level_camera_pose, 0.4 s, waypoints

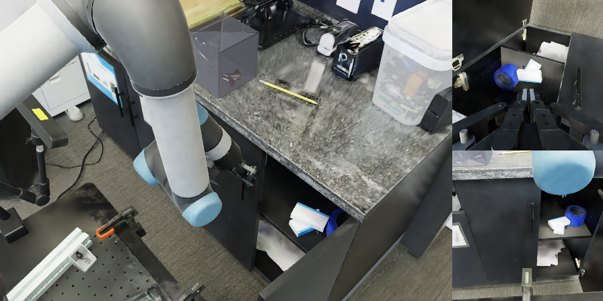R 58 848 680, 50 86 9, -71 35 61, 1. Camera 1179, 0 74 68, 100 0 0
R515712420550586509429535561001

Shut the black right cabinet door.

R538705392543590489422543546000
